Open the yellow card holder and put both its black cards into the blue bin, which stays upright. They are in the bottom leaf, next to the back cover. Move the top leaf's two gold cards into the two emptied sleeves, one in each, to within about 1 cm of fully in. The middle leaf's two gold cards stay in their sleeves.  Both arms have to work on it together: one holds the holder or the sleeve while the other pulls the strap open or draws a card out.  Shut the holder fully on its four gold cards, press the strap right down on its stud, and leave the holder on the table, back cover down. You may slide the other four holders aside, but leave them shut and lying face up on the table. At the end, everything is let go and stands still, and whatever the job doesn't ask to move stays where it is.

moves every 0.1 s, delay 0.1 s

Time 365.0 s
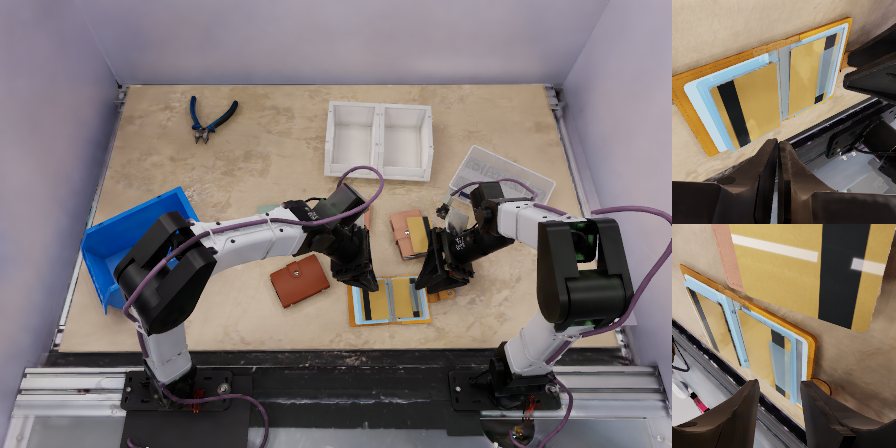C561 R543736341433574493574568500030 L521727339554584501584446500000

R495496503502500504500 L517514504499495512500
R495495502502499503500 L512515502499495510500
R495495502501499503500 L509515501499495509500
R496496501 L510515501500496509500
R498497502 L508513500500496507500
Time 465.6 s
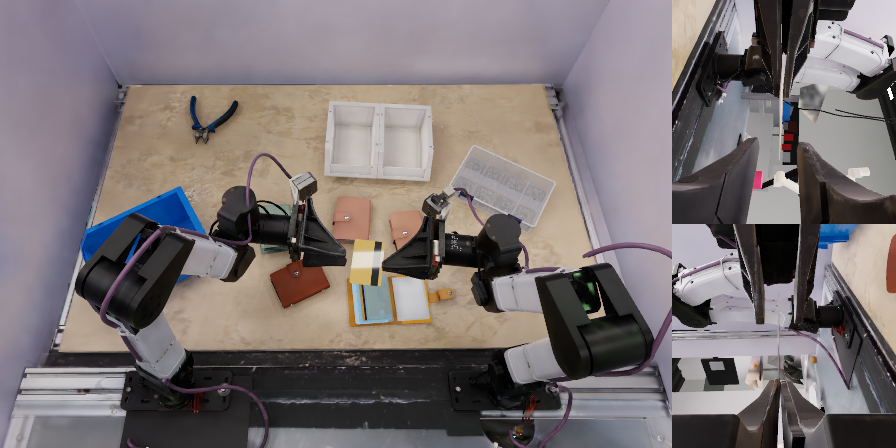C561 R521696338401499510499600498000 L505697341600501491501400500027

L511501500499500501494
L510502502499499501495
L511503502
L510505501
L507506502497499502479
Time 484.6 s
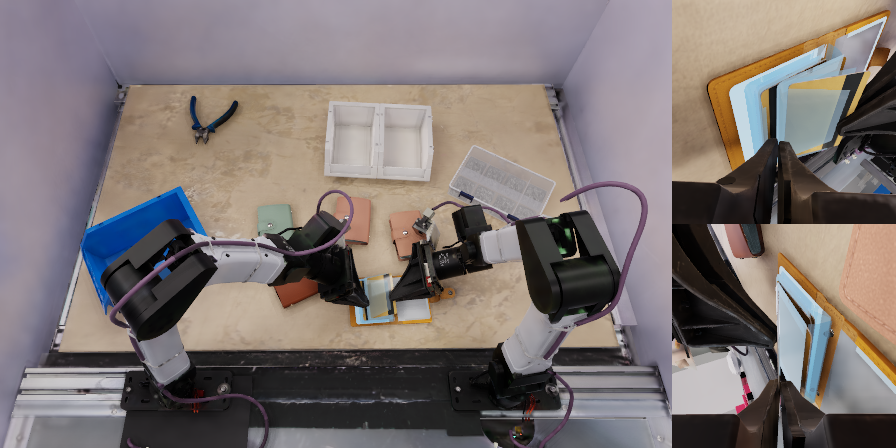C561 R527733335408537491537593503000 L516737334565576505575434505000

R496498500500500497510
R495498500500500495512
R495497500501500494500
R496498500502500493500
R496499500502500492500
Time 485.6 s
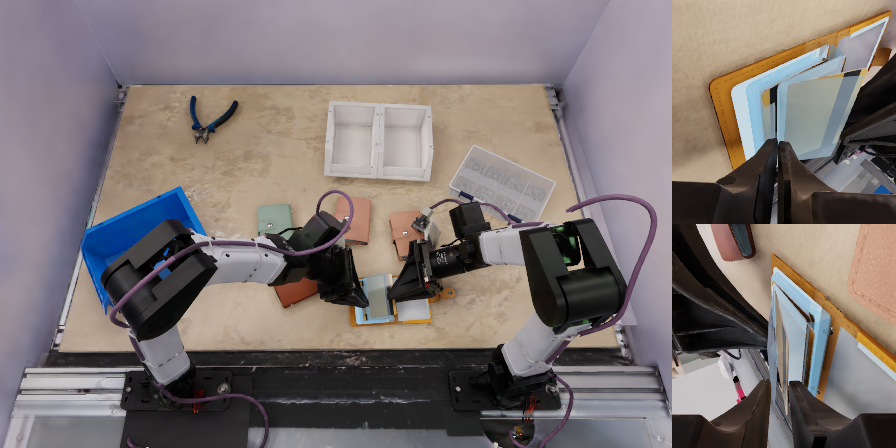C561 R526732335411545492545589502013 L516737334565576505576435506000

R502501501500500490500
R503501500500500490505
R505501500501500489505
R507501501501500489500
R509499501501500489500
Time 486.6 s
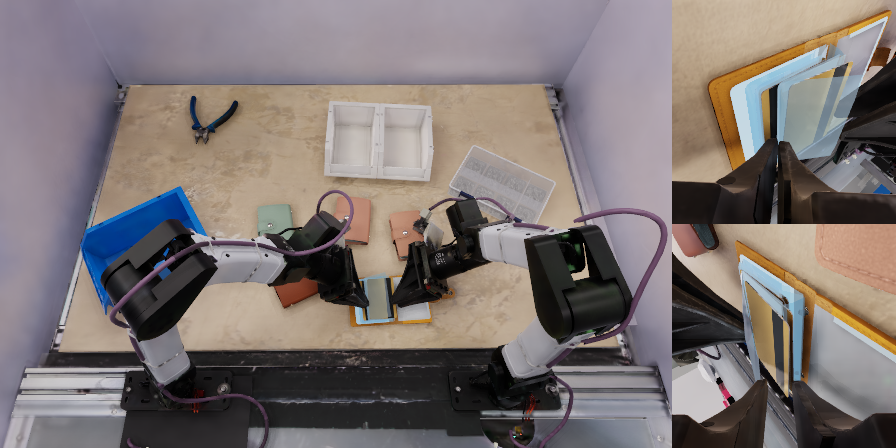C561 R529734334420559489560580501018 L516737334565576505575435505000

R505493507503500497500
R504494506503500498500
R503494507503501498500
R503494507504501498500
R503494507503501499500
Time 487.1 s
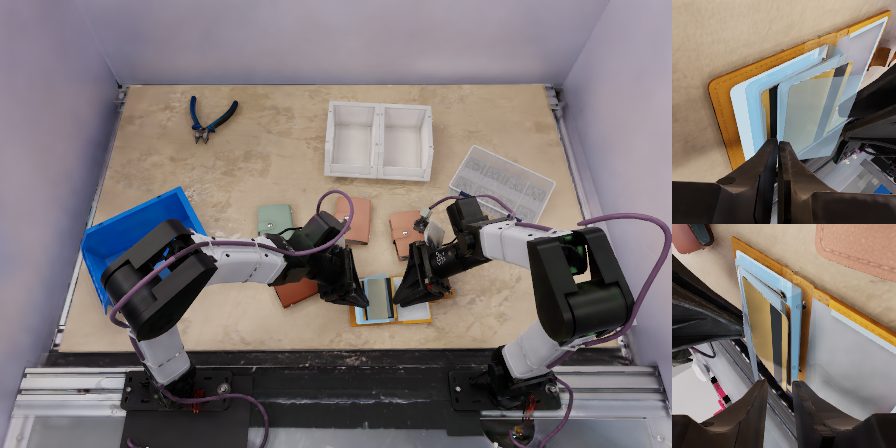C561 R530734333422562489562579502018 L516737334565576505575435505000

R502495505
R501498503
hold
hold
hold
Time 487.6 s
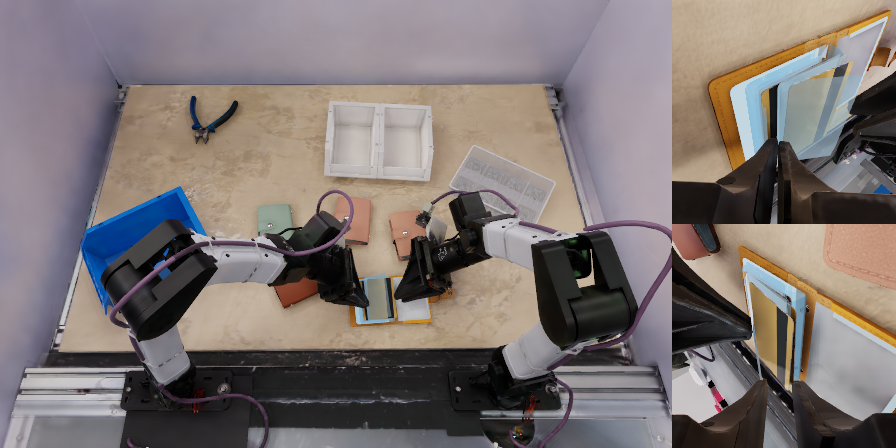C561 R531732335422563491562578504018 L516737334565576505575435505000

hold
R500503500500500499492
R501506500500500499492
R501508500500500498484
R501510500500500498490
R501510500
R500509499
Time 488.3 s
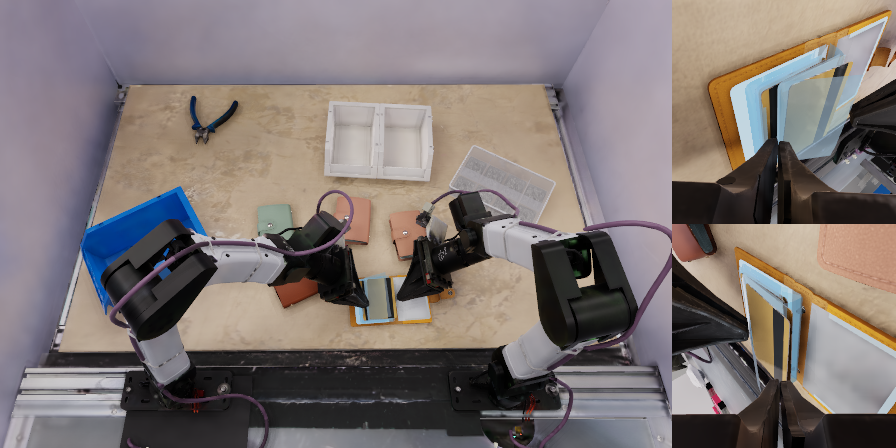C561 R531733336423564492563577504000 L516737334565576505575435505000

R498508498
R496507497
R494507497
R493507496
R492507495
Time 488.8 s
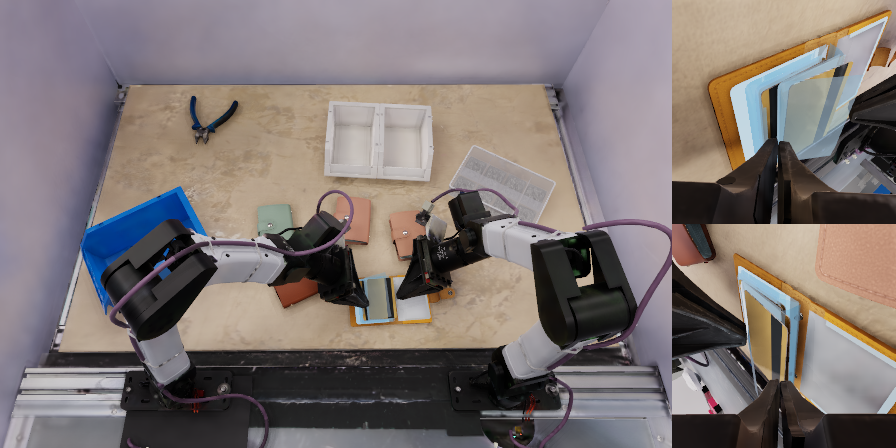C561 R531734337423564493564577506000 L516737334565576505575435505000

R492507495
R495507495497501500500
R497507495497501500500
R502506495497501499500
R507505495497501498500
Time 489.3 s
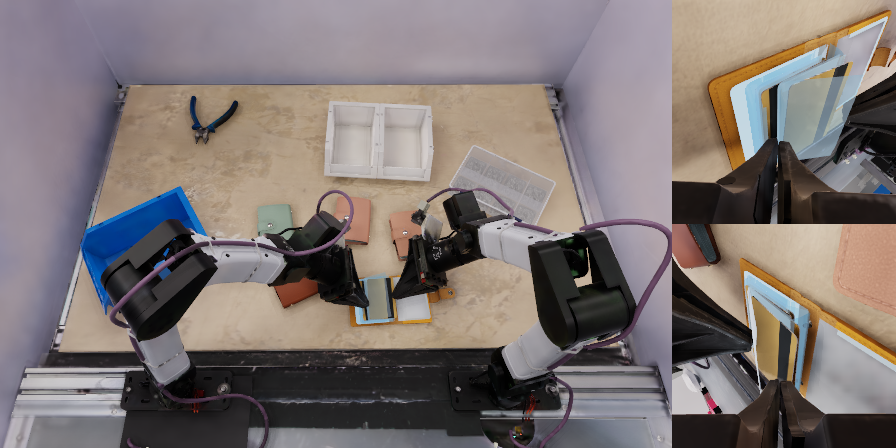C561 R529734337423564493564577507000 L516737334565576505575435505000

R511506495497501496500 L499494499
R513506495497500495500 L499488499
R515507498498500493500 L497482501499501502514
R515508501499500492500 L496475504499501503509
R510506502500499494500 L493470511500501505534
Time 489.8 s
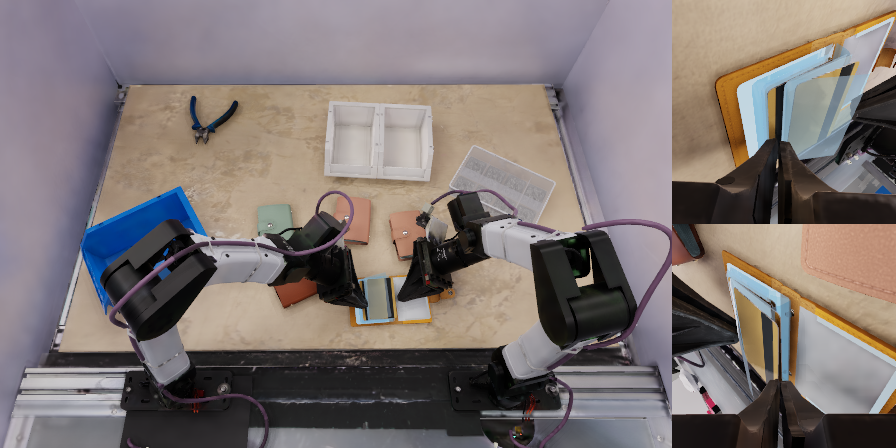C561 R532735336426567492567574505000 L515737334564577504577436506005

R506505501500499496500 L489470515501501507525
R503504499 L492469517502501505519
R502504499 L492475517503501503509
R501503499 L492482515503501502508
R501503500 L493485512503501501506
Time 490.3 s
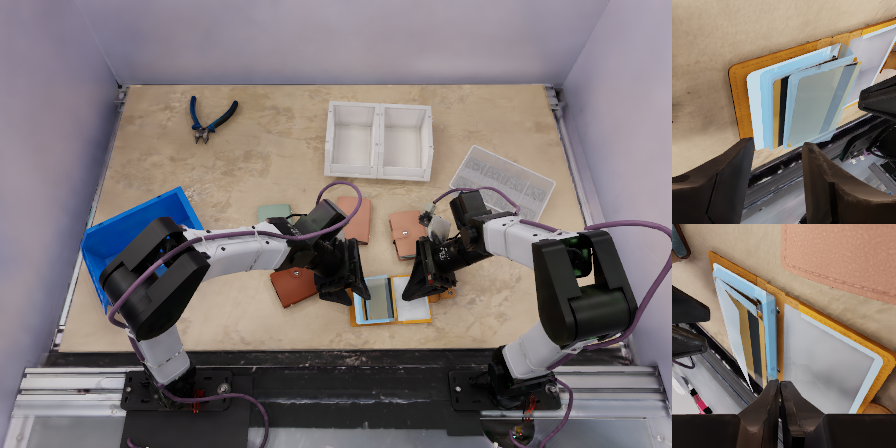C561 R534735336429570493570572506000 L512734335554584501584446508038

R501503500 L497486513504501499500
R500502500 L500486514504501498500
L502488514504501497500
L502490514504500497500
L502492514504500498500
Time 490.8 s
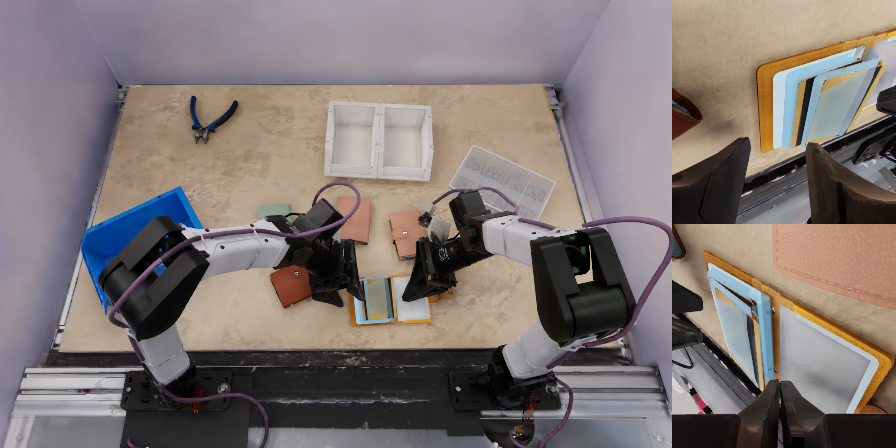C561 R534736336429570492570571505000 L509736335550587500586450507042

L502490513504500497500
L503489513503500496500
L504487513503501496500
L504487512503501496500
L505486512503501495500
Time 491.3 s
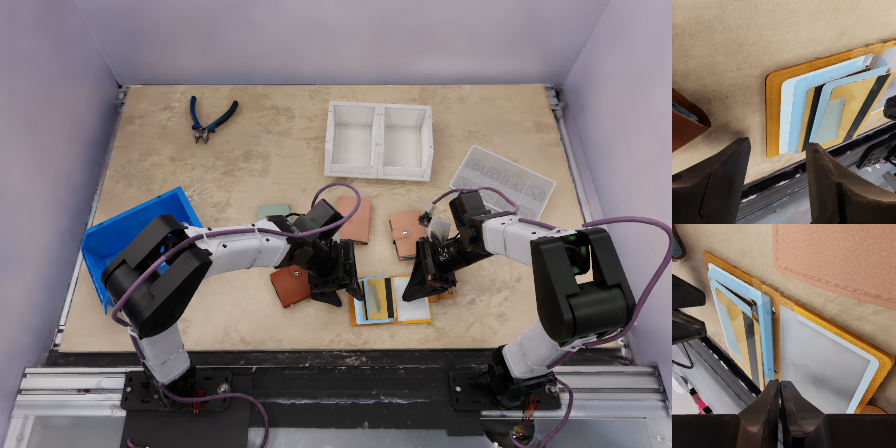C561 R534736336429570492570571505000 L508737336549587501587452507042

L505485512503500495500
L506485511503500495500
L506486507503501495500
L505489502502501496500
L503491500501501497500
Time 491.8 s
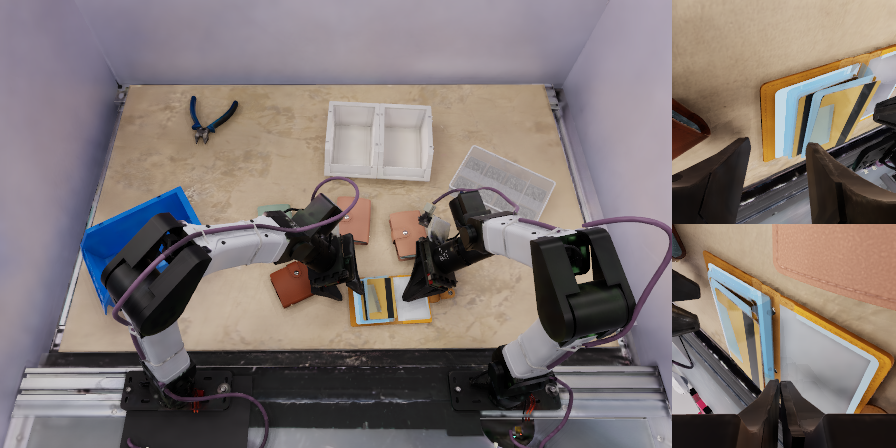C561 R534736336429570492570571505000 L509736339550587503586450506042

L503492500
L502495500
L501497501
hold
hold
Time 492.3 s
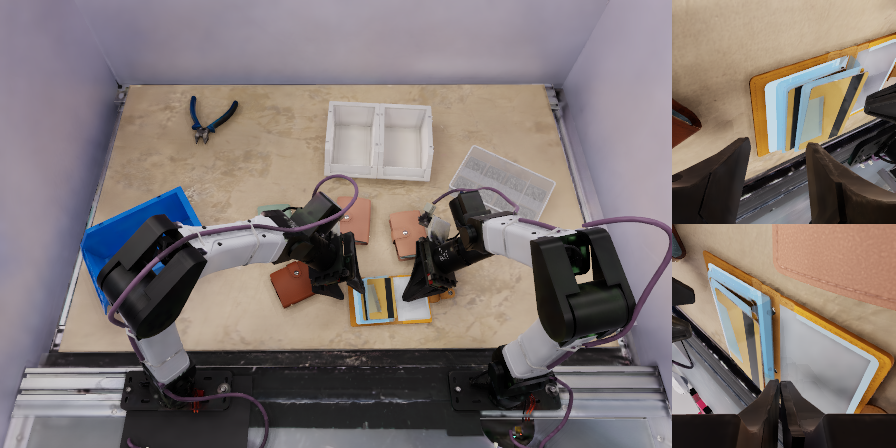C561 R534736336429570492570571505000 L509734338552585503585448505042

hold
R500503500500502500500 L501503502500500501500
R500506500 L501506504
R499508500500503500500 L501508505500501502500
R500510498499503500500 L500512503
R500513495499503499500 L500516502499501503500
R501513494 L499519500498501503500
R501513495 L499519500498501503500
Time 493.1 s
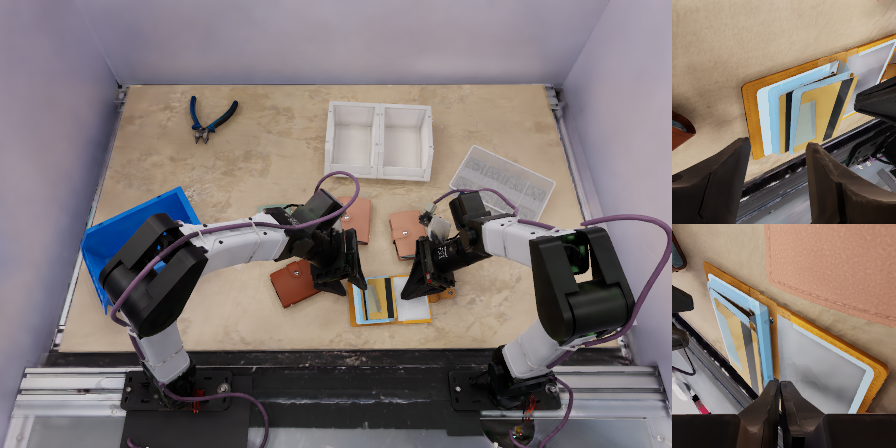C561 R534737337429570494570571504000 L510733340553585504585447504042

R502510497 L499516500
R502508496 L499513499
R502507495 L499512499
R501506494 L499512499
R501506493 L498511499
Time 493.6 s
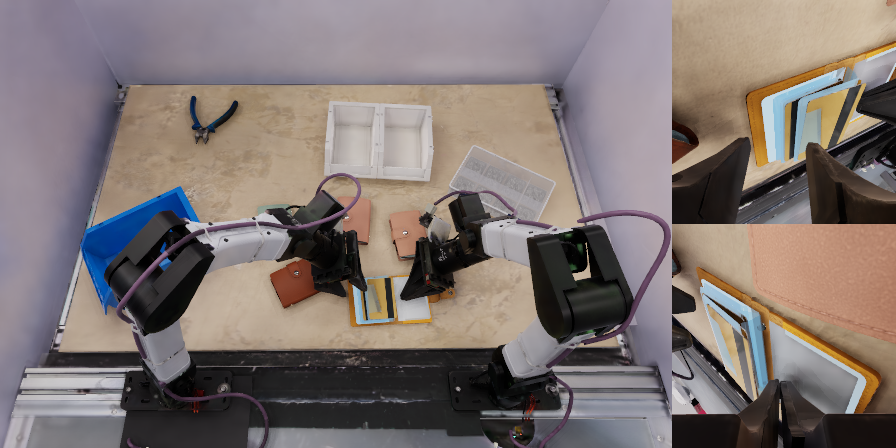C561 R534739338429570495570571503000 L510736340552585503585448503042

R502506493 L498507499
R502505494 L499503499
R501503498
hold
hold
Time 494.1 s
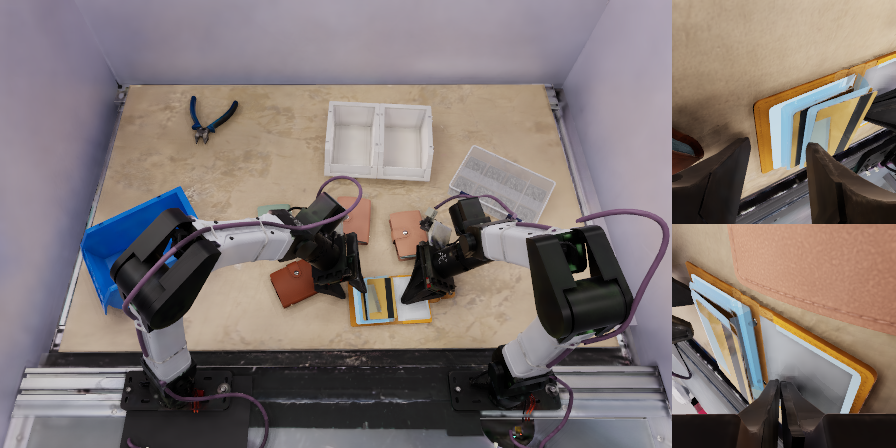C561 R534740336429571495571571502000 L510738340551586502586449504042

hold
hold
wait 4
L500501499500500501506
R500501499 L500502499500500502506
R500502499 L501502499500500503506
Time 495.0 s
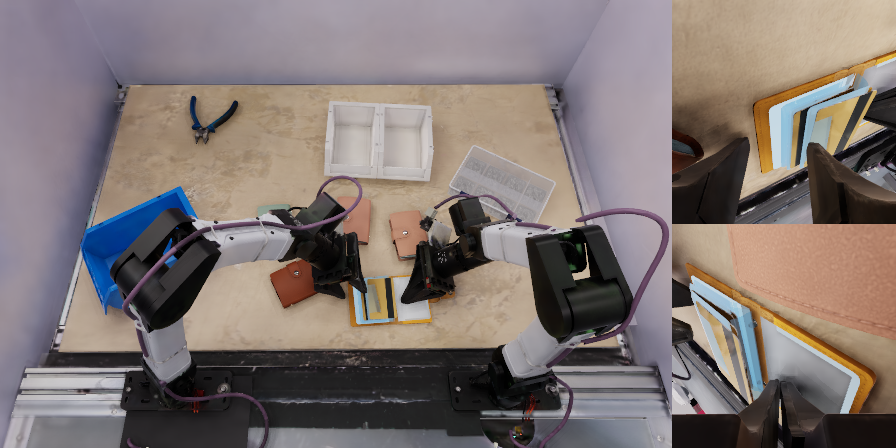C561 R534740337429571495571571502000 L510738340551586502586449504045

R500503499 L502503499500500504500
R500503499 L501502501500499504500
R500503500 L500502501500499504500
R501503500 L500502501500499503500
R501503500 L500502500500499503500
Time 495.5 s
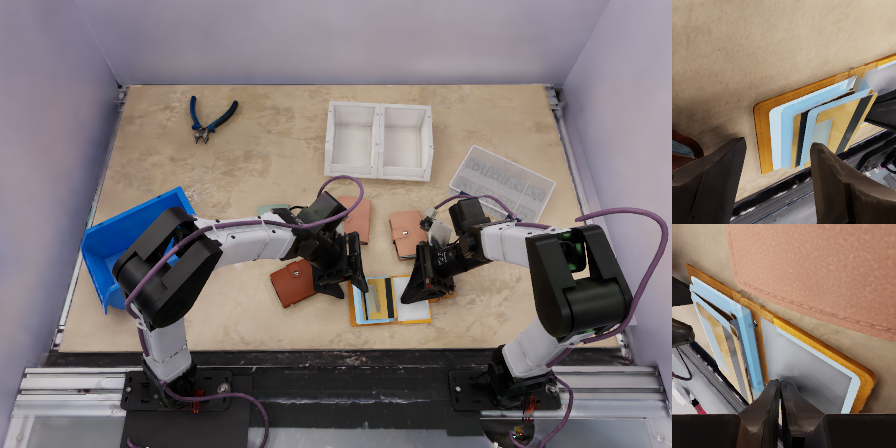C561 R534740337429570495570571502000 L510738340550586502586450504048

R501503500 L500502500500499503500
R501502499
R501502499
R502502500
R502502500
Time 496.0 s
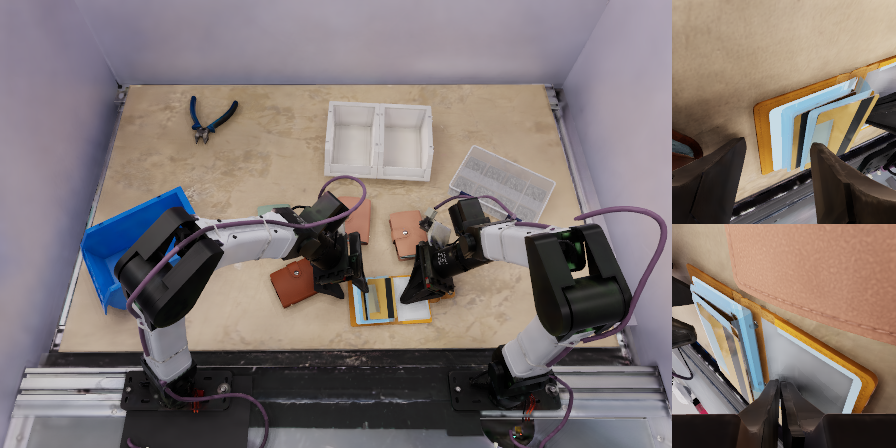C561 R534740337429570495570571502000 L511738340548587502587452504048

R502502500
R501502499
R501502499
R501502499
R502502500 L504500500500500499500
R502502500 L507500500500500497500
R502502500 L511500500500500496500
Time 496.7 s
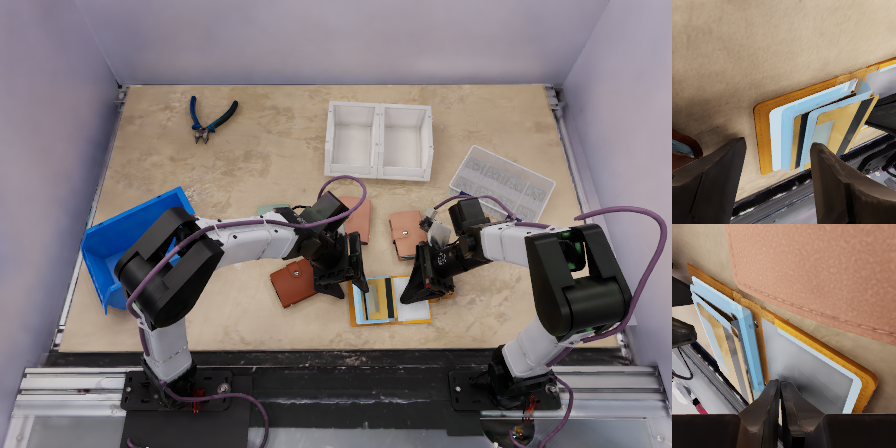C561 R534740337429570495570571502000 L511738340548588502587452505048

R501502499 L513500501501500495500
R501502499 L511500501501501495500
R501502500 L508500500501501496500
R502502500 L505499500500501494500
R502502500 L504496499500501492500
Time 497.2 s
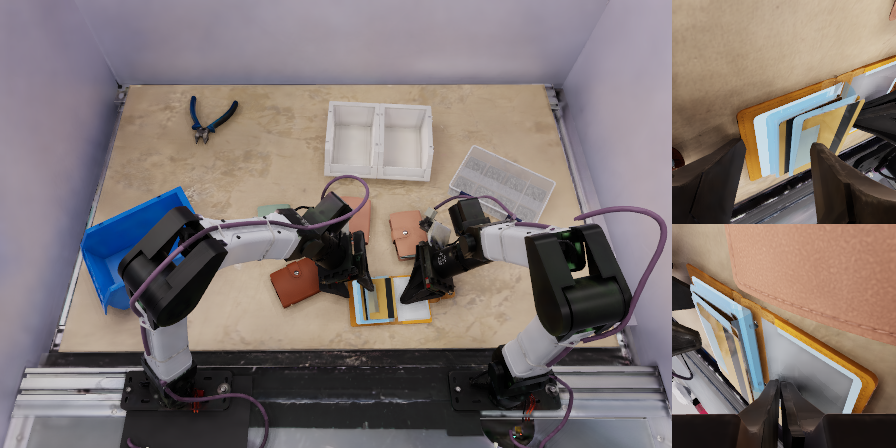C561 R534740337429570495570571502000 L513738341551586503586449505048

R502502500 L503494499500501489500
R501502499 L502492497500501487500
R501502499 L503489497501501485500
R501502499 L504486497501501485500
R502502500 L506482498501501485500
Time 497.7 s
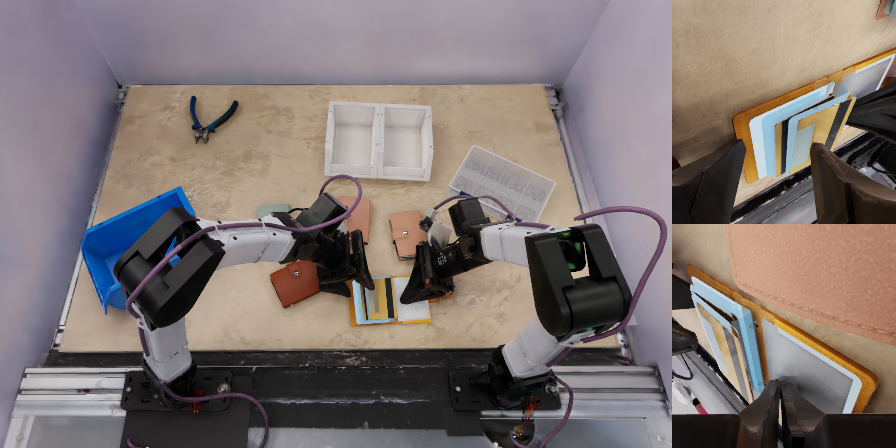C561 R534740337429570495570571502000 L514737341557582504582443505048

R502502500 L507479498500501484500
R502502500 L507479498500502486500
R501502499 L507480497500502487500
R501502499 L508480497501502489500
R501502500 L508480497501502489500
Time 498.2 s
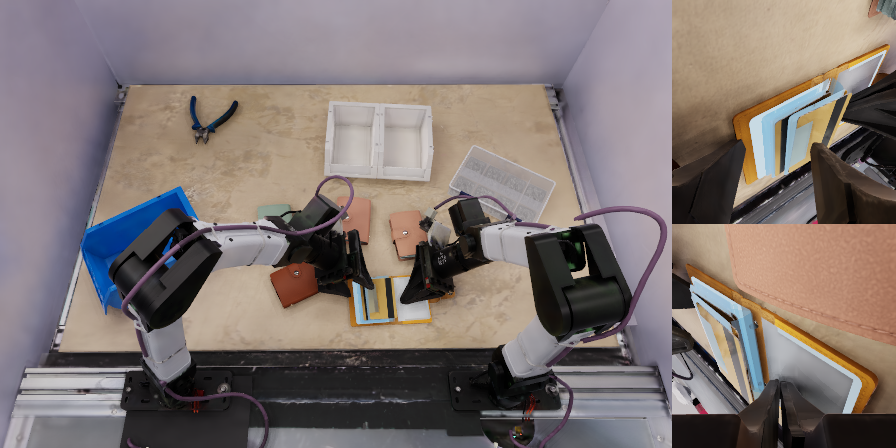C561 R534740337429570495570571502000 L514737341561579504579438506049

R502502500 L508480498501502490500
R502502500 L507480498501502490500
R502502500 L507481498501502490500
R502502500 L507483499501502492500
R501502499 L505490500501502495500
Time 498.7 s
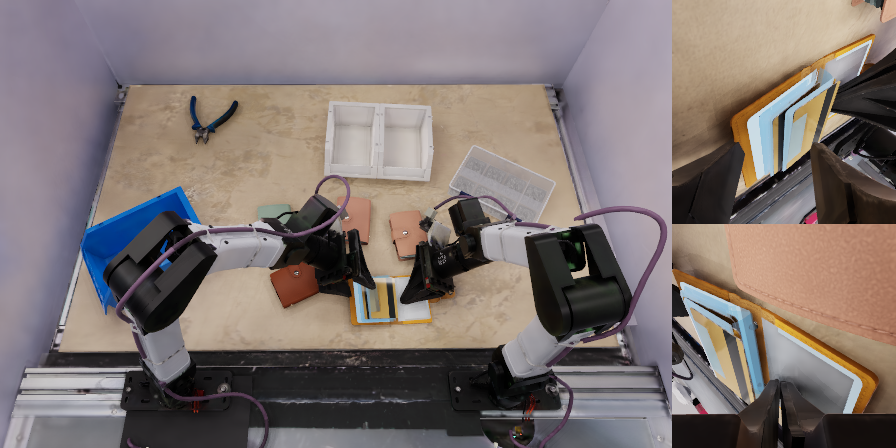C561 R534740337429570495570572502000 L515734340566575504574433505049

R501502499
R501502499 L498504501
R502502500 L496506500
R502502500 L497506500
R502502500 L497506500
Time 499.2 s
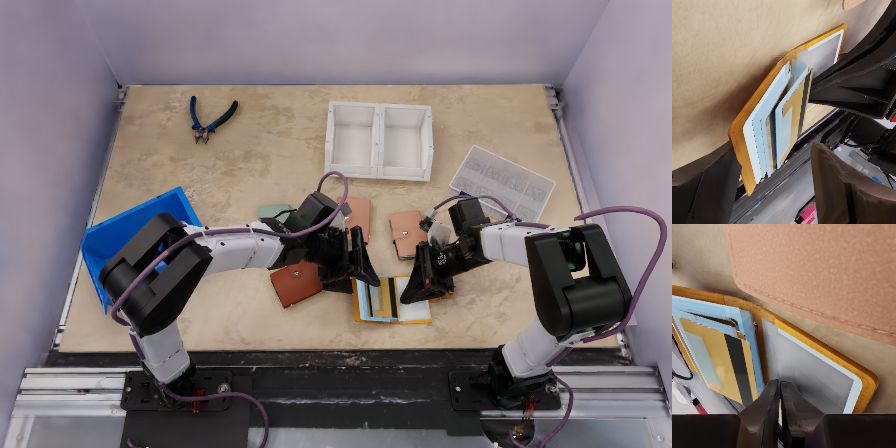C561 R534740337429570495570572502000 L517731340570571503571429503049

R502502500 L497506500
R501502500 L497506501
R501502499 L497505501
R501502499 L498504502
R502502500 L499503502
R502502500 L500502502
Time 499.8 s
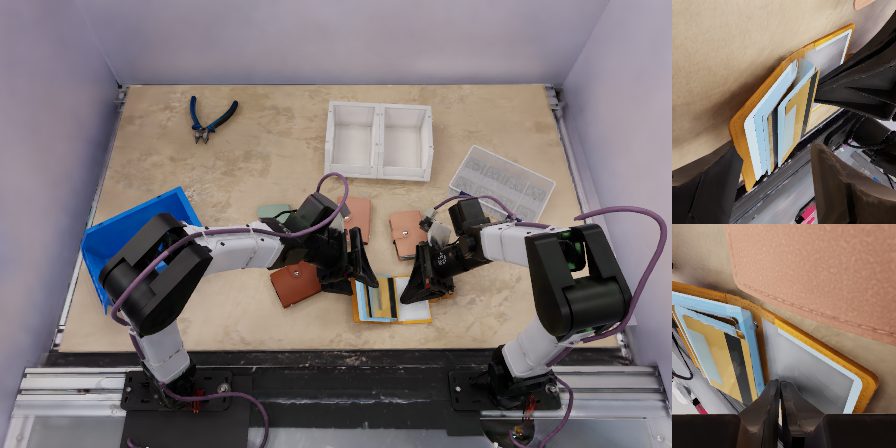C561 R534740337429570495570572502000 L516732340569572503572431504049

R502502500 L501501502
R502502500 L501499502
R501502499 L502498502
R501502499 L502497501
R501502499 L502497502
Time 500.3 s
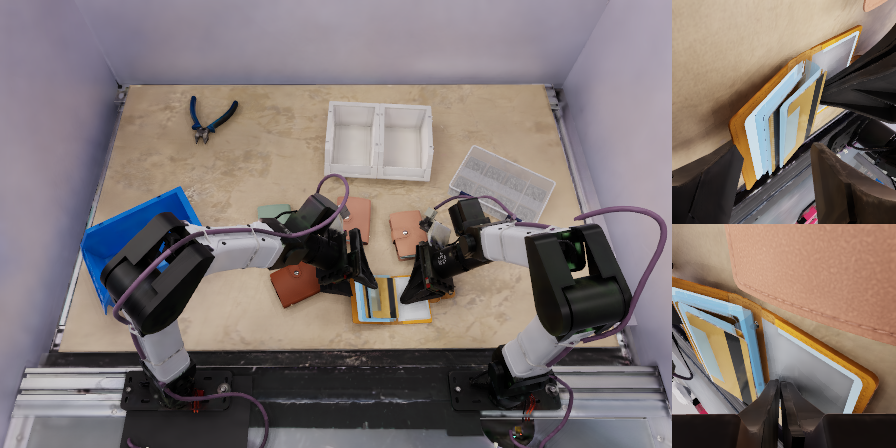C561 R534740337429570495570572502000 L516733340568573503573432504049

R505493500 L502498502
R507484500 L502498502
R520478500 L501498501
R532473502
R537469506
R540472505503498502500 L505495500
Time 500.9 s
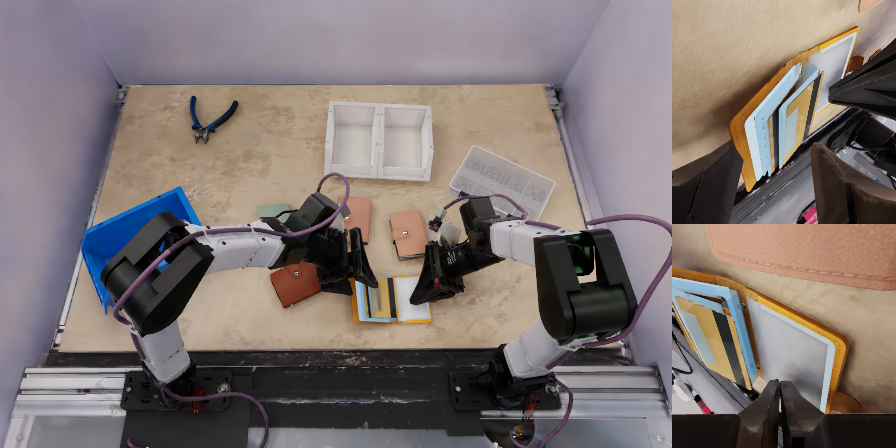C561 R540738336430572495572570499000 L516732340568573503573432504049

R541477500502496503500 L509491501
R540481497501495504500 L511488501
R540485497500495504500 L513488500
R541487496500494504500 L513491496497499503500
R540488496500495504500 L513493494496499505500
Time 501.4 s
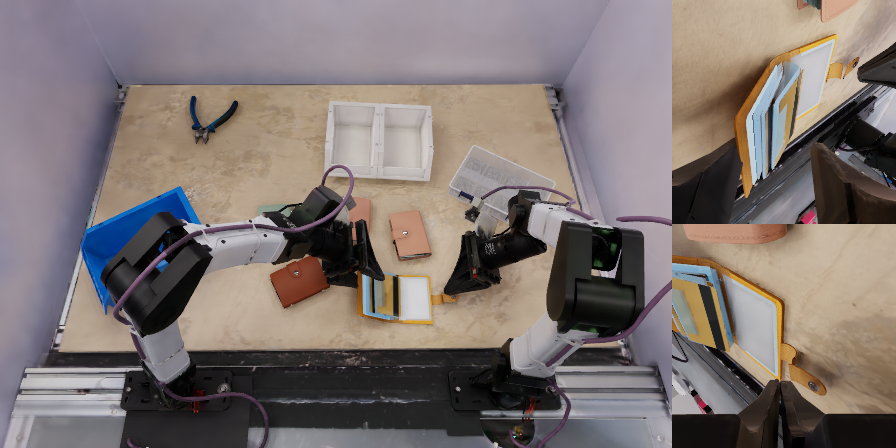C561 R557734339430571497571570499000 L519728343570571505571430501049

R526487496501495504500 L516493495496498507500
R511488495501495503500 L518494495495498509500
R500487496501495503500 L521497495495498510500
R498487498500497503500 L521499495495497511500
R498488500500498503500 L520503495495497512500
